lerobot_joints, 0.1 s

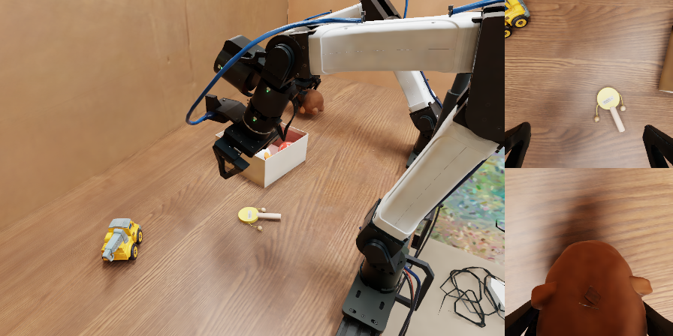R joints -11 131 108 -65 10 -4, 440 -365 59, -1 -18 -98, -11 -98 18, 61. L joints 2 74 64 -55 0 0, 299 258 191, 41 1 -91, 2 -100 0, 91. Camera -2 675 541, 44 -68 -58, -84 -54 0
{"right_j1.pos": -10.8, "right_j2.pos": 131.2, "right_j3.pos": 108.0, "right_j4.pos": -65.3, "right_j5.pos": 10.0, "right_j6.pos": -3.9, "right_grip.pos": 65, "left_j1.pos": 1.8, "left_j2.pos": 74.0, "left_j3.pos": 63.6, "left_j4.pos": -55.5, "left_j5.pos": 0.1, "left_j6.pos": 0.5, "left_grip.pos": 98}

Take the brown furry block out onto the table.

{"right_j1.pos": -10.8, "right_j2.pos": 131.2, "right_j3.pos": 106.2, "right_j4.pos": -63.1, "right_j5.pos": 10.0, "right_j6.pos": -4.4, "right_grip.pos": 22, "left_j1.pos": 1.8, "left_j2.pos": 74.0, "left_j3.pos": 63.6, "left_j4.pos": -55.5, "left_j5.pos": 0.1, "left_j6.pos": 0.5, "left_grip.pos": 99}
